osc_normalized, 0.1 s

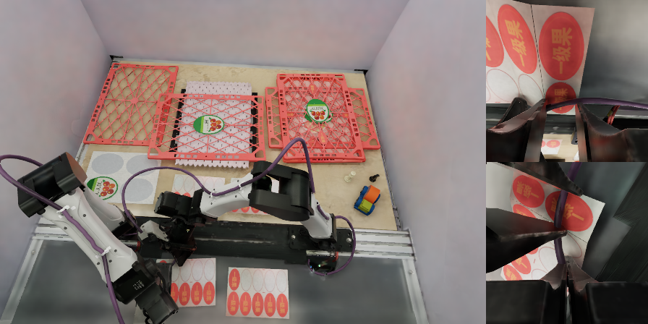R -89 127 25, -70 39 -60, 71 44 -54, 0. L -120 171 37, -1 5 -100, -11 99 5, 32. Camera -180 -47 867, 46 0 -89, 5 -100 2

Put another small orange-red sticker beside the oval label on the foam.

[-0.001, 0.000, -0.002, 0.000, 0.000, 0.000, 1.00, 0.001, -0.014, 0.041, 0.000, 0.000, 0.000, 0.53]
